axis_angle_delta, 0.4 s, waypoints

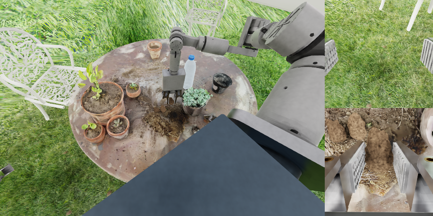R 415 -376 134, 0 -1 -100, -50 -87 1, 29. L 602 449 41, 73 2 -68, 2 -100 -1, 81. Base. Head -36 54. Camera 47 -36 777, 45 -35 -82, -59 -81 1

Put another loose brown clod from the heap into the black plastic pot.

right position: 1.6 -11.3 6.2; rotation: 0.98 -0.10 0.15 0.2; gripper: 2.6
left position: 0.0 0.0 0.0
base: 0.0 0.0 0.0
head: 0.1 -0.1
